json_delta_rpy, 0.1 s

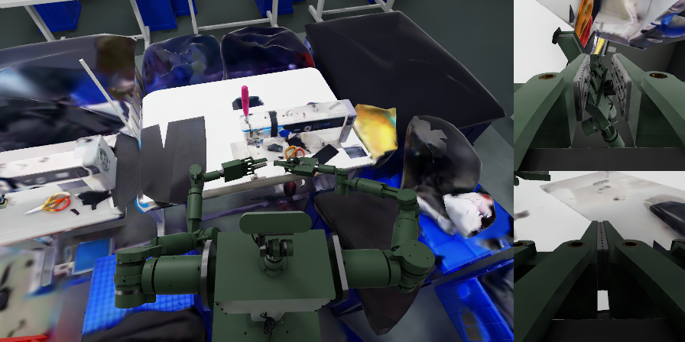R 627 -82 15, 42 83 -37, 89 -45 -1, 0. L 599 -11 66, 34 -93 -10, 28 0 96, 20. Camera -188 42 1182, 55 -1 -83, -3 -100 -1

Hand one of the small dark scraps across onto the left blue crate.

{"right": {"position": {"x": 0.8, "y": -0.9, "z": 0.1}, "rotation": {"roll": 0.2, "pitch": 0.3, "yaw": 1.7}}}
